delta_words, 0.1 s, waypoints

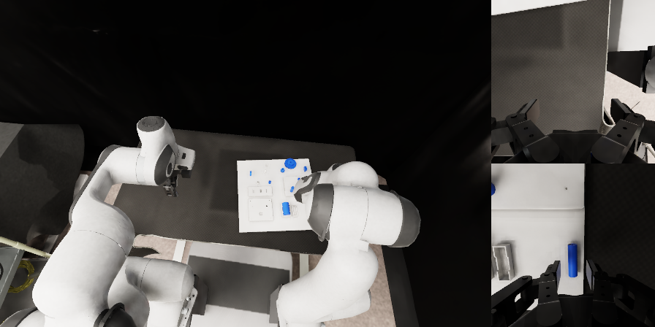R 353 1102 455, 0 100 0, 100 0 5, 33. L -233 840 432, 1 100 -2, -9 -2 -100, 85. Camera 1156, 1 85 53, 100 -2 0

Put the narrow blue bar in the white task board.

R down 8 tipaway 0
